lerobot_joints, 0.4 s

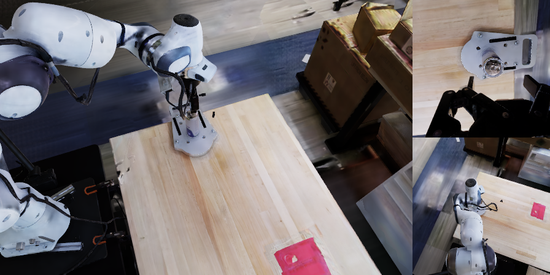R joints 15 20 6 -111 -4 130 26, 575 213 219, -2 -1 -100, 10 100 -1, 88. Camera 401 -429 1048, 18 50 -85, 94 -34 0
{"j1.pos": 15.2, "j2.pos": 20.3, "j3.pos": 5.5, "j4.pos": -110.7, "j5.pos": -4.4, "j6.pos": 129.8, "j7.pos": 26.3, "grip.pos": 100}

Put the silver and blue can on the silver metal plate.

{"done": true}
